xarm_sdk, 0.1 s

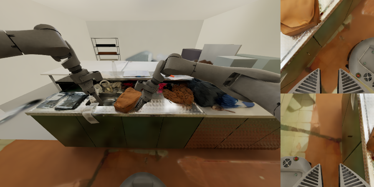R 499 51 247, -1 48 -88, 100 4 0, 29. L 504 308 305, 13 -18 -98, -79 -61 1, 30. Base. Camera 63 24 661, 84 0 -54, -1 -100 0
right.set_servo_cartesian([499.4, 50.6, 246.6, 179.8, -28.8, 92.1])
right.set_gripper_position(206)
left.set_servo_cartesian([503.7, 307.7, 305.1, 179.7, -12.7, -52.2])
left.set_gripper_position(210)
base.move(0.0, 0.0, 0.0)

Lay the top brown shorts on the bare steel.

right.set_servo_cartesian([499.2, 50.7, 246.5, 179.9, -28.8, 92.0])
left.set_servo_cartesian([503.6, 307.7, 305.1, 179.7, -12.5, -52.3])
left.set_gripper_position(203)
base.move(9.6, -2.7, 0.0)
